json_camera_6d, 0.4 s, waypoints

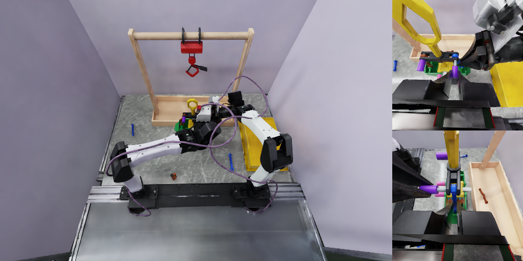R 54 -58 898, -94 14 31, 5 -85 52, 9. L 30 -38 829, 6 -64 77, 100 3 -5, 15. Camera 968, 0 -53 -85
{"right": {"position": [0.054, -0.058, 0.898], "rotation": [-0.334, -0.507, -0.795, 0.047, -0.851, 0.523], "gripper": 0.009}, "left": {"position": [0.030, -0.038, 0.829], "rotation": [-0.009, -0.768, -0.640, 0.998, 0.029, -0.049], "gripper": 0.015}}

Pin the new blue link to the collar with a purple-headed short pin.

{"right": {"position": [0.051, -0.056, 0.899], "rotation": [-0.343, -0.500, -0.795, 0.037, -0.853, 0.521], "gripper": 0.000}, "left": {"position": [0.031, -0.041, 0.831], "rotation": [-0.020, -0.774, -0.633, 0.998, 0.019, -0.056], "gripper": 0.000}}
